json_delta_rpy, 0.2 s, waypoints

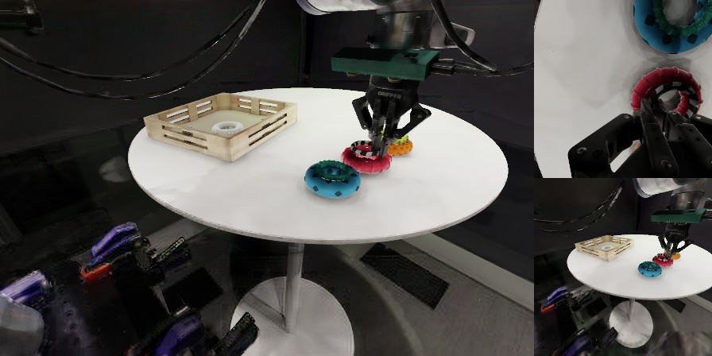R 622 -120 48, 0 1 -100, -1 100 1, 11. Camera 163 -321 262, 56 65 -52, 75 -67 -2

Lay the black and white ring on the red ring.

{"arm": {"position": {"x": 6.1, "y": -1.8, "z": 0.2}, "rotation": {"roll": -0.1, "pitch": -0.1, "yaw": -0.4}, "grip": 0.00}}
